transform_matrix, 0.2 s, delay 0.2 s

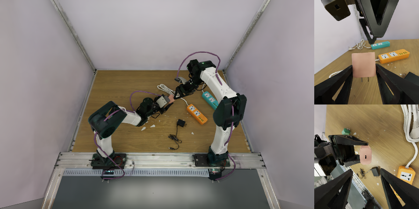R 338 -111 188, -13 52 -84, 54 -67 -51, 58. L 342 -59 137, 57 -81 -15, -82 -53 -21, 44. Camera -114 17 849, 51 0 -86, 1 -100 0
right matrix: 0.831 0.540 -0.133 0.338 0.521 -0.673 0.525 -0.111 0.194 -0.506 -0.841 0.188; gripper: 0.058
left matrix: -0.088 -0.820 0.566 0.342 -0.239 -0.534 -0.811 -0.059 0.967 -0.207 -0.149 0.137; gripper: 0.044

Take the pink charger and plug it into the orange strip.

right matrix: 0.832 0.538 -0.138 0.339 0.517 -0.660 0.546 -0.104 0.202 -0.525 -0.827 0.189
left matrix: -0.106 -0.830 0.548 0.333 -0.225 -0.517 -0.826 -0.060 0.969 -0.211 -0.132 0.139; gripper: 0.030
